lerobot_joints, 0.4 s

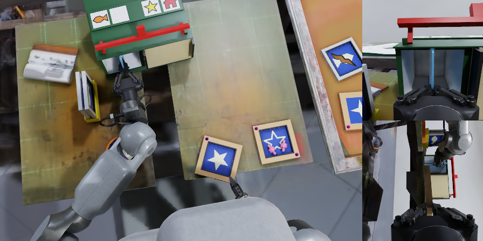R joints 46 -74 -152 111 -90 3 51, 182 -160 8, 94 33 0, 0 -1 100, 14. L joints 43 -65 16 -106 -39 19 -56, 599 102 67, 97 8 -22, 8 -100 0, 4. Camera 112 5 1153, 24 -4 -97, -18 -98 0
{"right_j1.pos": 45.9, "right_j2.pos": -73.7, "right_j3.pos": -151.8, "right_j4.pos": 111.4, "right_j5.pos": -89.8, "right_j6.pos": 3.3, "right_j7.pos": 51.3, "right_grip.pos": 16, "left_j1.pos": 43.4, "left_j2.pos": -65.1, "left_j3.pos": 16.0, "left_j4.pos": -105.7, "left_j5.pos": -39.0, "left_j6.pos": 19.5, "left_j7.pos": -56.2, "left_grip.pos": 4}

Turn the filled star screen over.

{"right_j1.pos": 45.9, "right_j2.pos": -73.7, "right_j3.pos": -151.8, "right_j4.pos": 111.4, "right_j5.pos": -89.8, "right_j6.pos": 3.3, "right_j7.pos": 51.3, "right_grip.pos": 0, "left_j1.pos": 42.0, "left_j2.pos": -65.6, "left_j3.pos": 15.6, "left_j4.pos": -103.9, "left_j5.pos": -39.5, "left_j6.pos": 19.4, "left_j7.pos": -55.1, "left_grip.pos": 0}
